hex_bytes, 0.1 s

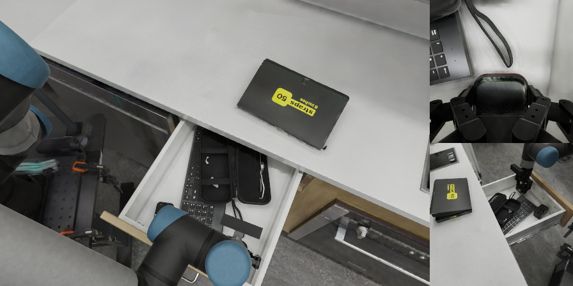R 45 780 80, 8 98 19, 93 -1 -36, 70. Camera 653, 0 89 45, 100 0 0

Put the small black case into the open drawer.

7FF801807800800800575
